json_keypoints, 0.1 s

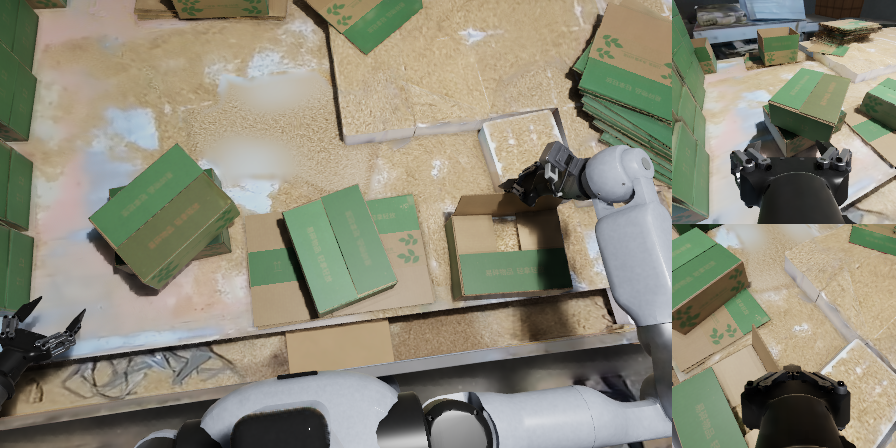R 452 -472 175, 32 31 -90, 81 -58 9, 0. L 299 452 245, 76 -30 -58, -38 -92 -2, 90. Camera 112 -58 1208, 28 -4 -96, -13 -99 0
{"right": {"points": [412.9, -508.9, 282.7, 443.5, -466.2, 174.3, 459.6, -477.8, 176.1]}, "left": {"points": [208.1, 488.2, 314.8, 277.9, 401.7, 243.5, 319.9, 503.1, 246.2]}}

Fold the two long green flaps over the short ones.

{"right": {"points": [380.5, -505.9, 284.0, 410.7, -462.9, 175.7, 426.9, -474.5, 177.4]}}
